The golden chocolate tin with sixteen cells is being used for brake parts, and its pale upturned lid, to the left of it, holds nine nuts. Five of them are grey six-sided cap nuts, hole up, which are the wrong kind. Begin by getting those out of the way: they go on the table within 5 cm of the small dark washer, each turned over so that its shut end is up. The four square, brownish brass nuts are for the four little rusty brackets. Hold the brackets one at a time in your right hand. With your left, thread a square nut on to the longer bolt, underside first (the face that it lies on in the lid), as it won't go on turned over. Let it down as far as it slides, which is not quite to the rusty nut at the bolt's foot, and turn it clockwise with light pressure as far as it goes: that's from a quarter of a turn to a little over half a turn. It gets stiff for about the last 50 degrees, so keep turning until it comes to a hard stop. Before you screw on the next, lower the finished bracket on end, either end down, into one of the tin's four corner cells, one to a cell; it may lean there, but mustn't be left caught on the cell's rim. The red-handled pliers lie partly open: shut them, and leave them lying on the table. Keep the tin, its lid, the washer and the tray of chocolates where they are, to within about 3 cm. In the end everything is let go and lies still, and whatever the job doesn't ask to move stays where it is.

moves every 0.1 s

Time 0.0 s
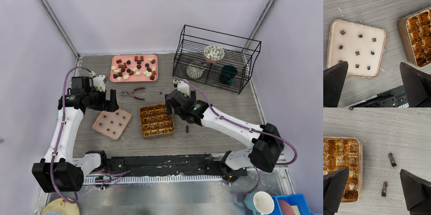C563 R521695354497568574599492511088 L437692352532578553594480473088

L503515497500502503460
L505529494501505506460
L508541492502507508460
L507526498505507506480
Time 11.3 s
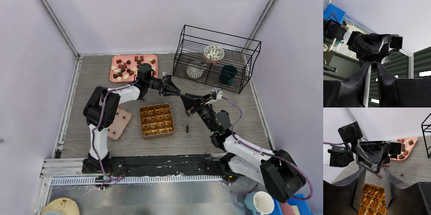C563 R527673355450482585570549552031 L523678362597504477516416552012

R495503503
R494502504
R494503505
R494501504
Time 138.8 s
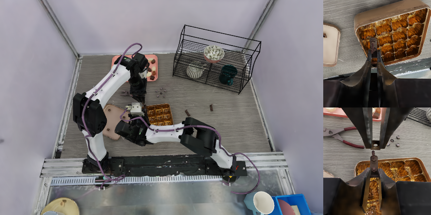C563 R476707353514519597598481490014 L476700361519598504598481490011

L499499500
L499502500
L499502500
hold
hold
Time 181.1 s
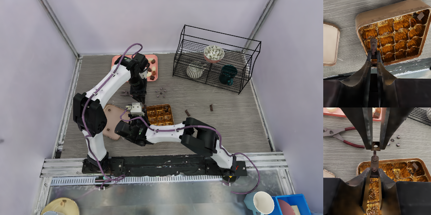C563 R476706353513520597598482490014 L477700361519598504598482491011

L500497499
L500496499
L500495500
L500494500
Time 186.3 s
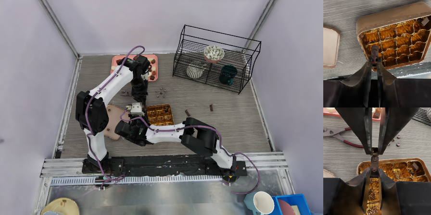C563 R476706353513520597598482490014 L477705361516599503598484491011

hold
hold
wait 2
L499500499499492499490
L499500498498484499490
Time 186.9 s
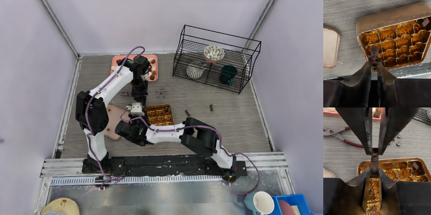C563 R476707353513520597598482491014 L477705361516599503599484494011

L498502497496477499490
L498502497495473499490
L497503497494470498490
L497504497494469498490
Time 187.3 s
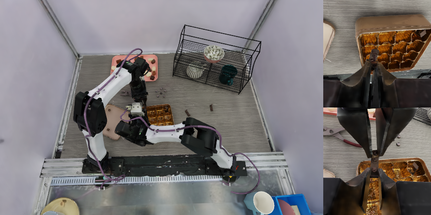C563 R476707353513520597598481491014 L477707362515599505597484516011

L497502497493469498490
L498502496493469498490
R500498500 L498503496493468498490
L499505496493468498490
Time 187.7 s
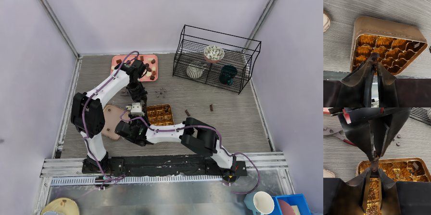C563 R476707353513520597598481491014 L477709362515599506589484542011

L499504496493468497490
R500498500 L498503496493468498490
R500498500 L498504496492468498490
R500498500 L498504495491469498490
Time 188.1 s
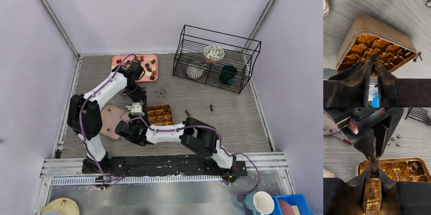C563 R476707353513520597598481491014 L476710362514599507573484566011

R499498500 L498503495492469498490
R499498500 L498503495492469498490
R499498501 L498504495492468498490
R499498501 L498504495491468498490
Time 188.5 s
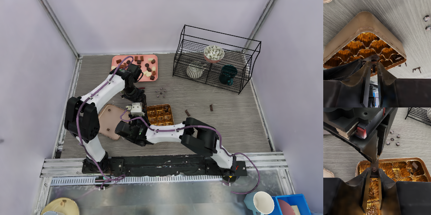C563 R476707353513521597598481491014 L476710362514599508552486584011

R499498501 L498504495491468498490
R499498501 L498505495491468498490
R499498501 L498505495491468498490
R499498501 L499505495491468498490
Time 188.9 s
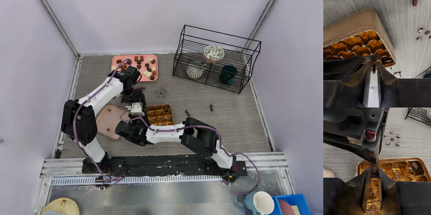C563 R476707353513521597598481491014 L475710361514599508526488596011

R499498501 L499505496493485499490
R499498501 L499505498496501500490
R499498500 L500505499498515501490
R499498500 L500505499500523501490
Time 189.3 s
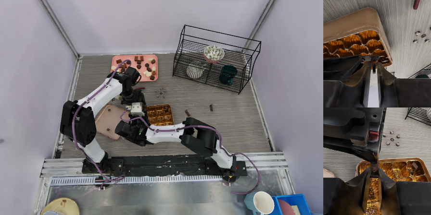C563 R476707353513520597598481491014 L475710361514599509523488597011

R499498500 L500506499500528502490
R498499500 L500506499500531502490
R498499500 L500506499500532502490
R498499500 L499507499499532503490
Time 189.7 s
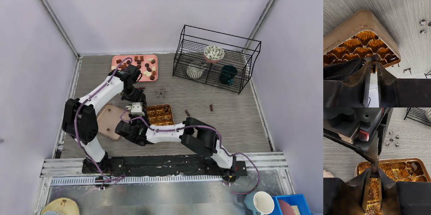C563 R476707353514520597598481490014 L476709362515598510548484587011

R498499500 L499506498499532503490
R498499500 L500506498499532503490
L500507498500532502490
L501507498500533502490
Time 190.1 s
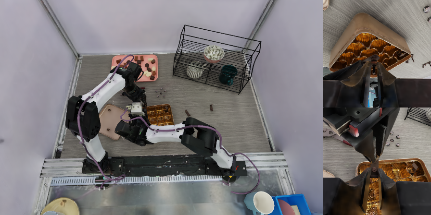C563 R476706353514520597598482490014 L476709362516598509570482570011

L501507498500533503490
L501507497500533503490
L502507497501533503490
L502507497501533503490
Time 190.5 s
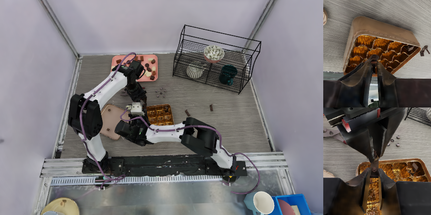C563 R476706353514520597598482490014 L477709362518598509586480546011

L502507497501534504490
L502507497500534504490
L502507496500534504490
L502507496500533504490
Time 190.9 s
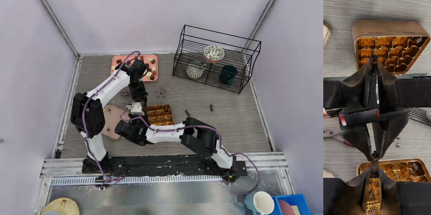C563 R476706353514520597598482490014 L477709362518598508596481519011

L502507496500533504490
L502507496500533504490
L502507495500533504490
L502507495500533503490
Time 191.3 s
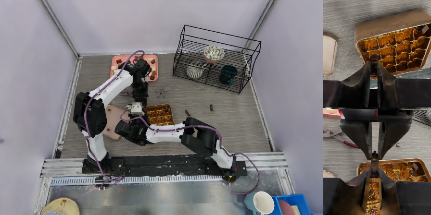C563 R476706353514520597598482490014 L478709362518598508598483489011

L502508495500533504490
L503508495500533504490
R501502499 L503508495499533504490
L502508494499533504490
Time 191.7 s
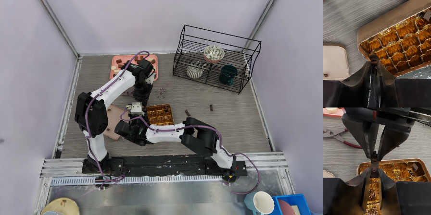C563 R476706353514520597598482490014 L478709362518598508591486461011

L502508494499533504490
L502508494499533503490
L502507494499533504490
L502507494499533504490
